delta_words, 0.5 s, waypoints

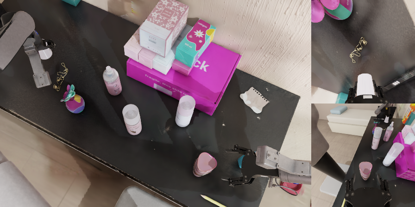R 202 846 143, -80 57 18, 24 1 97, 70. L -402 941 568, -12 93 34, -95 -1 -31, 49. Camera 1030, 0 93 36, 100 0 0

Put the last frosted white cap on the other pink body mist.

R right 0 tipaway 0 open 1 L left 27 up 64 near 66 tipnear 14 ccw 29 tipright 9 close 41
